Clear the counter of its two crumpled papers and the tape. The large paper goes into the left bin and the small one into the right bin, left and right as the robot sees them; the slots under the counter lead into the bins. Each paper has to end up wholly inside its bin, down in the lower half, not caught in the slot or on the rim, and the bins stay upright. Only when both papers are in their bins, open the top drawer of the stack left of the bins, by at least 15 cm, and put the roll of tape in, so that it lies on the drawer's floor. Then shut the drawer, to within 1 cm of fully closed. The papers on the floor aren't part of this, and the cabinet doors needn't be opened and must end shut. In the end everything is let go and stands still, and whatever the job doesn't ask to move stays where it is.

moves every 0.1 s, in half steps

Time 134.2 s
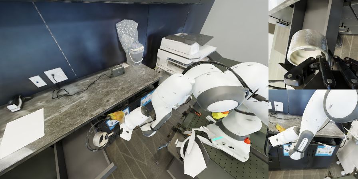C544 R447662296427566482549569553012e565550310

R498462521443592466490
R496458521442592469490
R496458520442592469490
R493460510440590470490
R490462502440590468490
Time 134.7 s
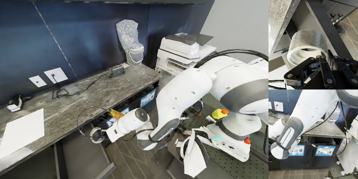C544 R444653293433574494574567491012e568540302

R481480473436586465490
R469496446433582464490
R455520415429574464490
R444538396429568464490
R435558389430566466490
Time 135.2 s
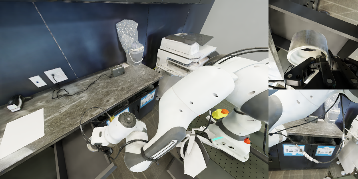C544 R443652275449585487570532436012e569539295

R425572391431566468490
R425602426439574472490
R426626459450580476490
R432644491460582479490
R438650508468580482490
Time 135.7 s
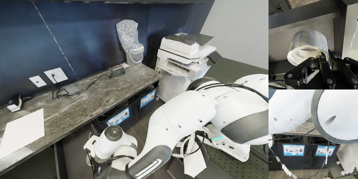C544 R437669260457587478535494407012e563557289

R447622515480556489490
R455594516489534496490
R461570515495518498490
R465556520496512500490
R470538520497508499490
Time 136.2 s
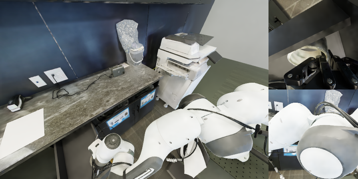C544 R433684259456588480519487403012e562574285

R476526520498508501490
R479518521500506500490
R483512521500506500490
R486512522499506498490
R488512523499506498490
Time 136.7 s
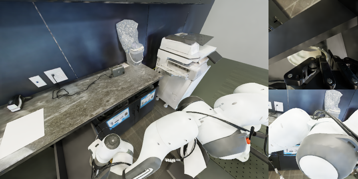C544 R432686260456588480518486403012e562578285

R487508519
R486502513
R489496505
R493494499
R497496499
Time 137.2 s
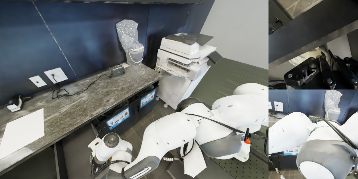C544 R430687262456587480516486402012e562581286

hold
hold
hold
hold
R503500501502500499526
R503500501502500499526
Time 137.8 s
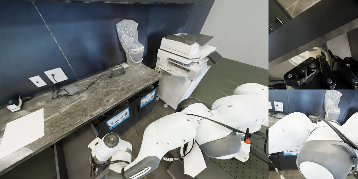C544 R430687262455587480516486402017e562581286

R503500501502500499526
R503500501500500500516
R502500499500500500507
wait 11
R500478500
R500458500
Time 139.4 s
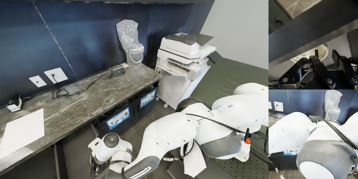C544 R430687262456587480516486402038e562580286

R501440502
R504430500
R513412501501498502500
R522400501502496504500
R530386499503492507500
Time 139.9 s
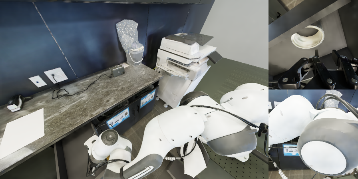C544 R429673262453586481516487402038e562568286

R539378498504490509500
R539410498502490505500
R535446500501492502500
R529478500502494499500
R519496503
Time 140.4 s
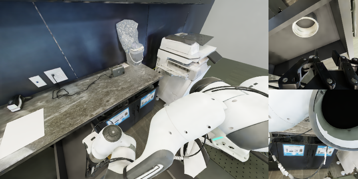C544 R433660261452585481518488402038e565553286

R510500502
R504498500502494504500
R500494500
R499492498
R498494501
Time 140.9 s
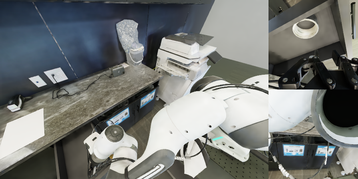C544 R434660261451585480521489403038e565552286

R496496502
hold
hold
hold
hold
R530508498498500501517
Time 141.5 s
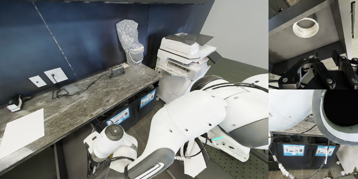C544 R434659261451585480521489403040e565551287

R557512496499500503517
R583516495500498504514
R575510497
R585506499501498502500
R590502501500498504500
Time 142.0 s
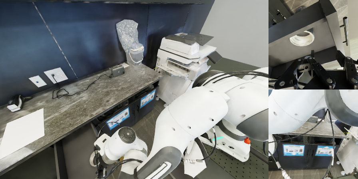C544 R445663259448583479522489403056e566546290

R599504501
R581502505
R574520508501498502500
R568536511500498504500
R560544512
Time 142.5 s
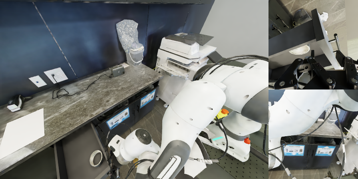C544 R460666259447582478524489404056e568542296

R532562523
R502576530500502504500
R474564536499506507500
R459548540497510508500
R442530546496514511500
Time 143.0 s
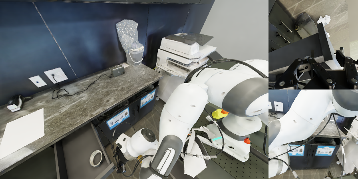C544 R464676265446581479521490403056e565547302

R431516551497516512500
R421510562497520512500
R409510580498524514500
R406510584498526514500
R401510593496530515500
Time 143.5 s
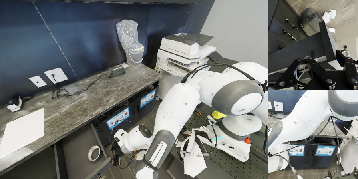C544 R457676273441579483514490402056e564552305

R399512596497532517500
R405512587496530515500
R406512588498530514500
R406512588496532515500
R412512581498530514500
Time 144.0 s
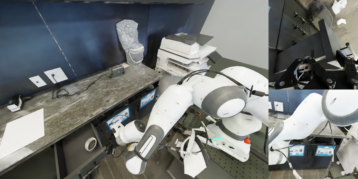C544 R446677287435576491501489401056e562558306

R411512584498534514500
R409512585496536515500
R418512572495532513500
R417512575492538512500
R417514579491544513500
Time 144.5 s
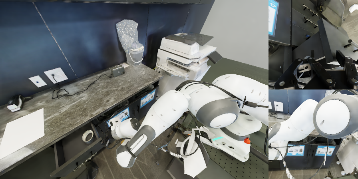C544 R436677301431572502482486403056e561566301

R431512557493534510500
R430510558495534513500
R429510561495536513500
R425508562496536515500
R423504563500534515500
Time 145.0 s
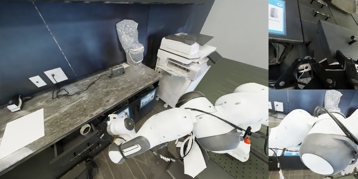C544 R427677314432571516459480411056e561578289

R425502553504530518500
R426502540506524517500
R432504520506518517500
R440510503505514515500
R450516485503510512500
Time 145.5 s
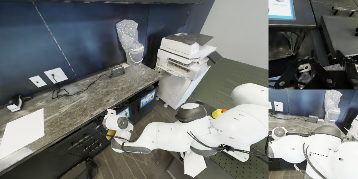C544 R418675331431565533443479421056e564595288

R457520473501506508500
R463522471501506506500
R465518476500506504500
R475516478500504504500
R483512481497502503500
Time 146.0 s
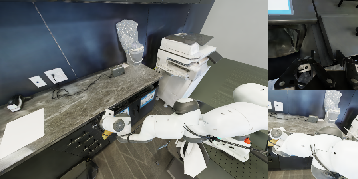C544 R414675335432562539438478425056e564600299

R490512483
R494514481498500501500
R496516482
R500516485500500500500
R501516488
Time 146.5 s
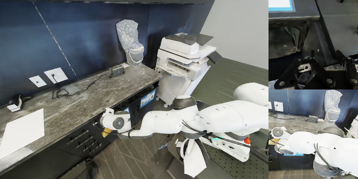C544 R413676338432562539436476427056e565602304

R501514493500500500500
R500512491
R501512497502502499500
R502512504
R502512510
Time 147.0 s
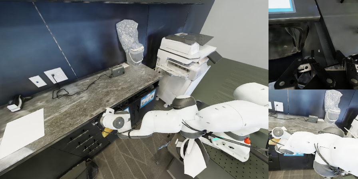C544 R413676338432562539436476427056e565602305

R500500500500500500500
hold
R502500499
R503500497
R502500495
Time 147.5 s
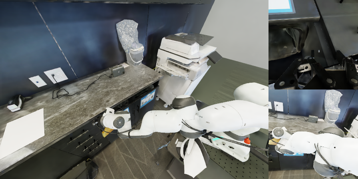C544 R413676338432562538436474427056e565602305

R504498494
R505498491
R505498491
R502498486
R498494477
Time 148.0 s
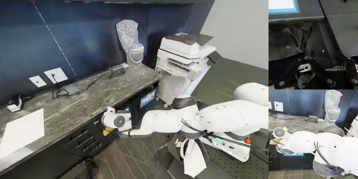C544 R415677341433563539435475428056e564601304

R494492472
R492492468
R492492468
R494494472
R496498482
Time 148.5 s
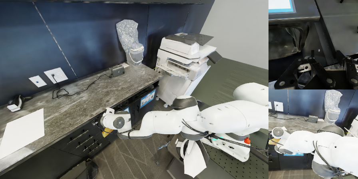C544 R414675337432562539436475427055e564599302

R501504493
R503508501
R503510503
R503510501
R502508499
